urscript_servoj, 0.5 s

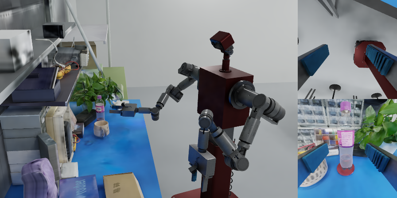R joints 114 -43 25 82 -54 -69 -56, 478 -580 138, 88 -47 0, -47 -88 0, 74. L joints -123 -77 111 -116 -33 137 -39, 356 388 121, 3 0 -100, 2 -100 0, 74. Torso joints 111. Base. Camera 1010 1393 954, -36 -87 -34, -93 38 0
servoj([1.9871, -0.7561, 0.4382, 1.4314, -0.9483, -1.2001, -0.9831]) # right
rq_move(0) # right
servoj([-2.1454, -1.3433, 1.9410, -2.0256, -0.5754, 2.3995, -0.6855]) # left
rq_move(0) # left
set_torso([0.111])
set_base([0.000, 0.000, 0.0000])

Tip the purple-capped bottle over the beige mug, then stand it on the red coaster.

halt
